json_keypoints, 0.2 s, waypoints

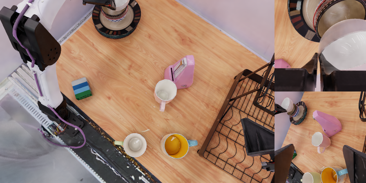R 323 -188 358, 73 62 -30, 38 -72 -58, 86. L 439 393 180, 18 11 -98, 82 52 21, 3. Camera 132 2 763, 19 17 -97, 65 -76 0
{"right": {"points": [235.9, -261.9, 393.7, 302.9, -149.4, 388.5, 343.2, -225.9, 327.5]}, "left": {"points": [417.3, 379.8, 297.5, 448.7, 399.6, 182.8, 429.5, 387.4, 177.8]}}

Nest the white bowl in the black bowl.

{"right": {"points": [235.8, -261.7, 393.9, 302.7, -149.0, 388.7, 343.1, -225.5, 327.7]}, "left": {"points": [426.0, 392.6, 285.1, 449.7, 410.1, 168.3, 433.5, 398.9, 165.1]}}
